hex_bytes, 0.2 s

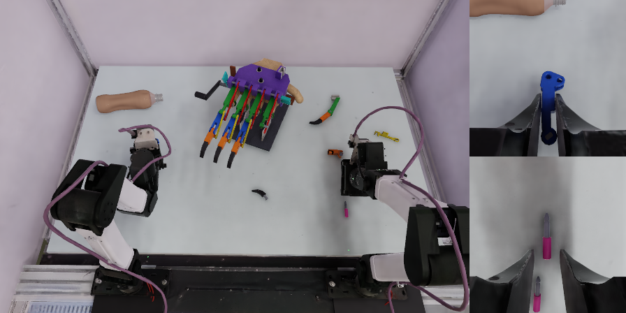R 326 941 440, 1 87 50, 100 1 -3, 29. L -268 902 565, -14 24 96, 99 1 14, 14. Camera 958, -1 86 51, 100 1 0

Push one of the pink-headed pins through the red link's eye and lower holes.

8147FF7FC80E811809AA27FB7FF7FE8007F7803FFF
